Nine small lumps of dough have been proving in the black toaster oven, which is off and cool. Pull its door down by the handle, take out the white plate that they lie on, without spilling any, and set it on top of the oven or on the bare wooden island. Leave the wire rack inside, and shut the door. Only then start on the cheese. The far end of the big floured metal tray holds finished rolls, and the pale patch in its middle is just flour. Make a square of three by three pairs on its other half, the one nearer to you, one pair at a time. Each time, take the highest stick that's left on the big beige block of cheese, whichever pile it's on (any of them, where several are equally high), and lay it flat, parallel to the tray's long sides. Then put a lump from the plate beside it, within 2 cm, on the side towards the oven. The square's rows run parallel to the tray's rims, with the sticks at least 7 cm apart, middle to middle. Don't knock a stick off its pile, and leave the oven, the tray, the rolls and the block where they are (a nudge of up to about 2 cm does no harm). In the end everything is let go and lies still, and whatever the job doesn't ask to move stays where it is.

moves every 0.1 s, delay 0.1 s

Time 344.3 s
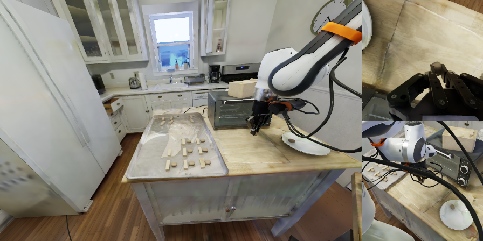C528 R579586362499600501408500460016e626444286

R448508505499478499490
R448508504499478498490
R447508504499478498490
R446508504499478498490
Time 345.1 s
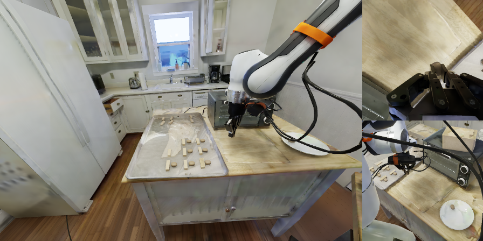C528 R550585360499600500430500429016e617448293

R445510503500479498490
R444510503499479498490
R444510503499478499490
R444511504499478499490
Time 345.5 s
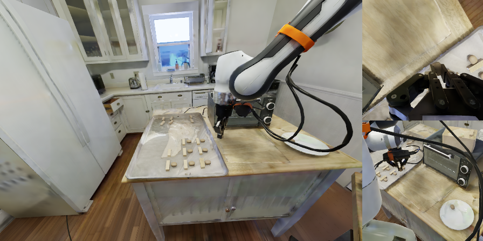C528 R538585358500600501442500418016e612451296

R444511504499478499490
R444512504499479499490
R443512504500479499490
R443512504500479499490
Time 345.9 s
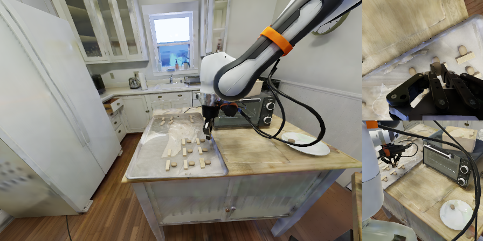C528 R521585357499600500461500408016e605456301

R443512503500479499490
R443512503500479499490
R443513504500479499490
R443513504500479499490
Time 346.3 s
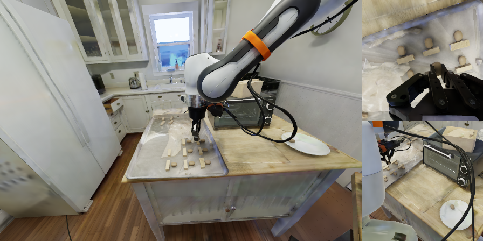C528 R507585355500600500479500402016e599463304

R442514504499479499490
R443518504499482499490
R443522505500485499490
R452532506500490499490
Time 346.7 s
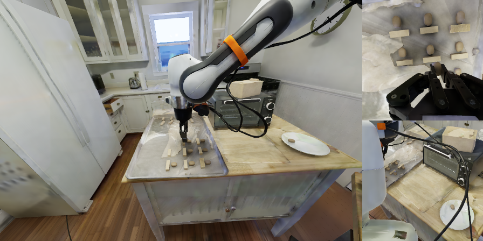C528 R494585354500600500495500400016e592469307

R461538506500493499490
R471541507500496499490
R481533509500497499490
R488530510
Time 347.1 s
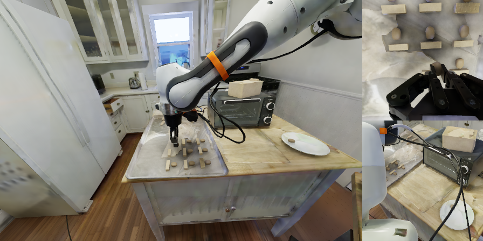C528 R483593353500600499500499400016e585479310

R492526509
R495525508502497499490
R495524507502497499490
R495524506502497499490
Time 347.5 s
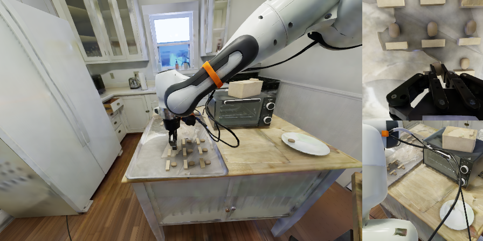C528 R483597354500600498500498400016e583483311

R495524507502498500490
R494524507502498500490
R494524507502498500490
R494521508503498500490
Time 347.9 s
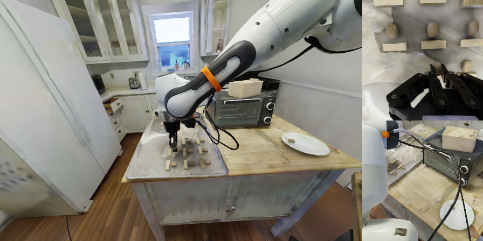C528 R483600354501600497500497400016e582484311

R493518507503498501490
R493516507503498501490
R494514507503498501490
R495514507503498500490
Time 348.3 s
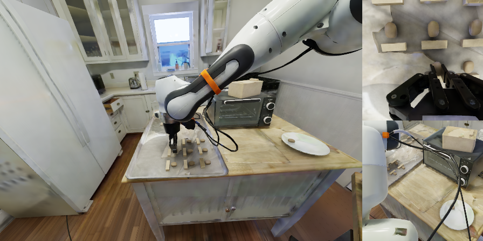C528 R482601354501600498501498400016e582486311

R495514507502498500490
R495513505
R496510504
R497505503
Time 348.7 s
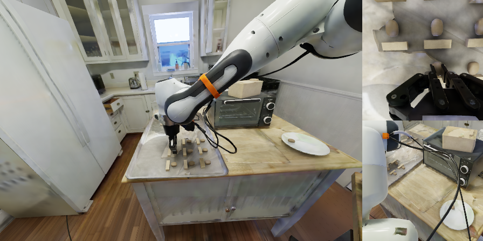C528 R482604355501600500502499400016e581487312

R499500502
R499498501
hold
R502499499
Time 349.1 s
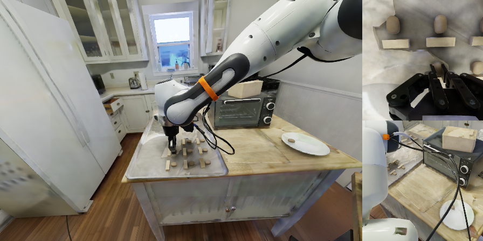C528 R481604356500600500502500400016e580489312

R502499498
R502499498
R502499498
R502499499
R502499499
R502499499
R502499499500500500540
R502499499500500500540
R502499499500500500540
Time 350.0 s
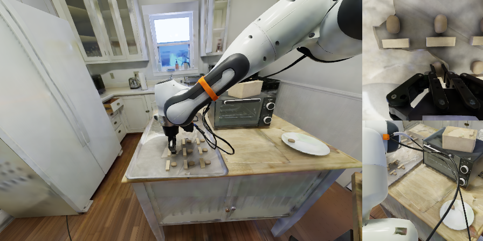C528 R481604356500600500502500400025e580489312

R502499499500500500540
R502499499500500500532
R502499499500500500523
R502499499500500500514
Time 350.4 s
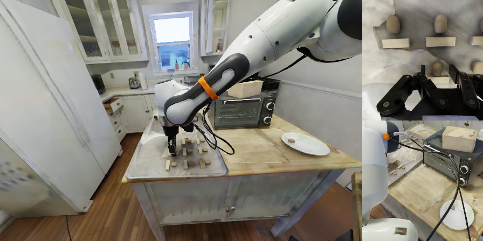C528 R481604356500600500502500400061e580489312

R502499499500500500505
R502499499
R502498500
R501498500
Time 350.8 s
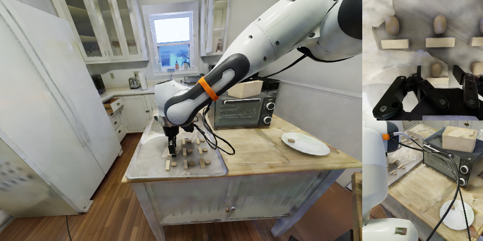C528 R481604355501600500503500400066e580489312

hold
hold
hold
hold
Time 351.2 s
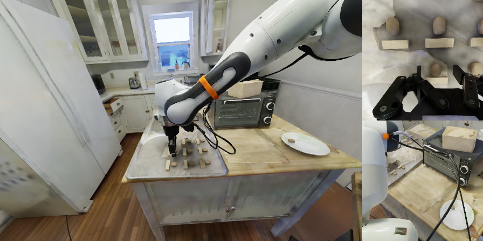C528 R481604355501600500503500400066e581488312

R500487501
R499472501
R503459502
R508451502
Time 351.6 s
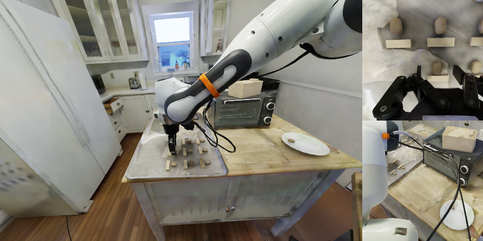C528 R481599357500600501502501400066e582485311

R516451503498499499500
R522455505497498499500
R529462508497497499500
R532467509496496500500
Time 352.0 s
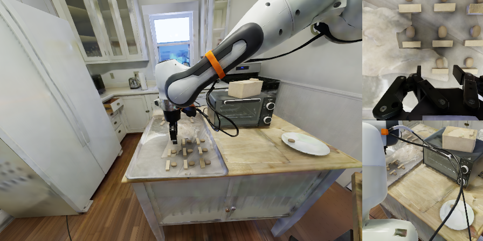C528 R486585361501600503504503400066e587478310

R535471510496496500500
R536473510496496500500
R535473510496497500500
R534472510496497500500
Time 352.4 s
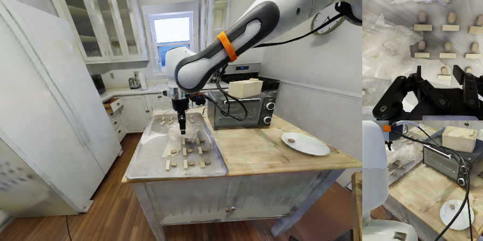C528 R496577368501600503507503400066e594470310

R533472510496496500500
R533471510496496501500
R532471510496496501500
R532471511496496501500
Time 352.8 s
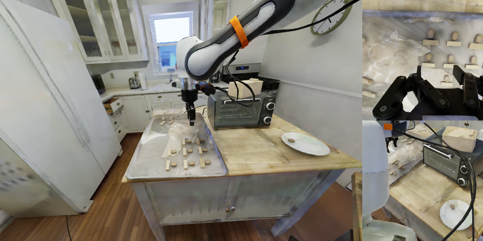C528 R507569375501600503510503401066e601465309

R531471511497496501500
R530471511497496501500
R530471511497496501500
R529471511496496502500
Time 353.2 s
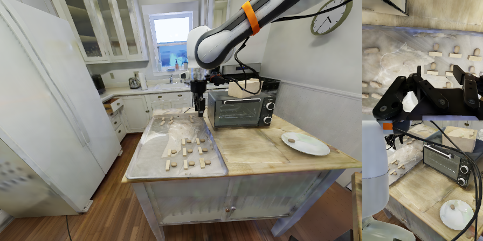C528 R519562381502600503513503401066e607460308

R528471512496496502500
R528471512496496502500
R528471513497496502500
R527471513497496502500
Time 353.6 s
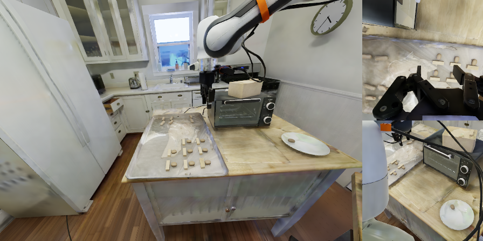C528 R529554388502600503516502401066e612456306

R526471513497495502500
R526471513497495502500
R526471514497495502500
R525470515497496503500
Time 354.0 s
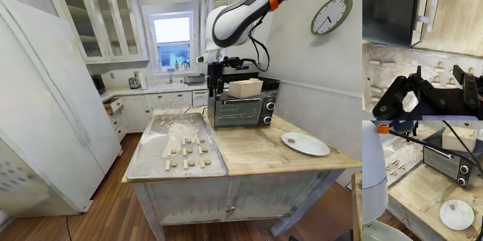C528 R540546393503600503520502402066e617454304

R525470516497496503500
R525470518497496503500
R525470519497496503500
R525471521497495503500
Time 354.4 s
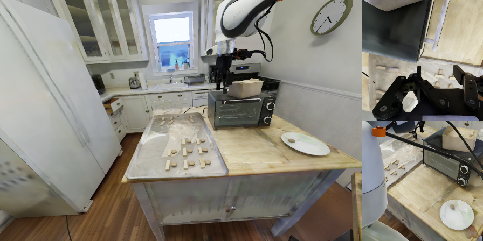C528 R551539399503600503522502403066e620452303

R525473522497495503500
R525475522497495503500
R526478522497496504500
R526479523497496504500
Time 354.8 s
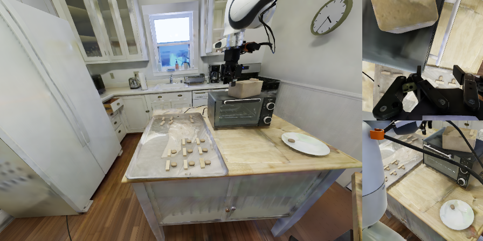C528 R563533406504600502526501403066e623451303

R527481523497496504500
R528482524497495504500
R528484524497495504500
R528486525497495504500
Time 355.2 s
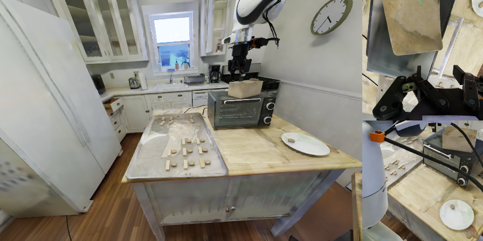C528 R575529412504600502528501404066e626451304

R527489525497495504500
R527492527497495504500
R526495528497495504500
R527498529498495505500
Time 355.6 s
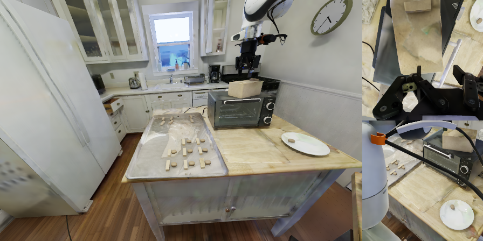C528 R588526418505600502532500405066e629452305

R527499530498495505500
R528500530498495505500
R515499523498496505500
R512499522497497505500
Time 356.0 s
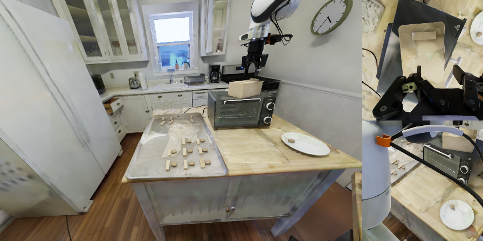C528 R601526425504600502535500406066e632453308

R509499521497497504500
R509498521498497504500
R504499518498498504500
R503499517498498504500
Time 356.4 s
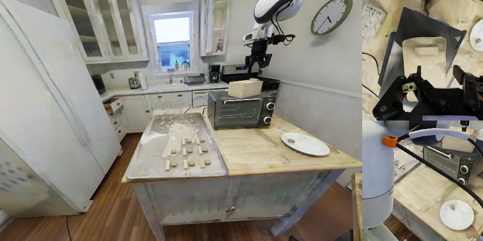C528 R607526428504600501536500407066e633455311

R502500516498498504500
R502499515499498504500
R501500515499498504500
R501500514499499504500
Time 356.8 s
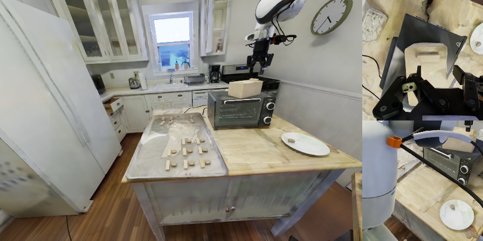C528 R610526430504600501536500407066e634456312

R500500513498499504500
R499500513498498504500
R499500513498498504500
R496500512499498504500
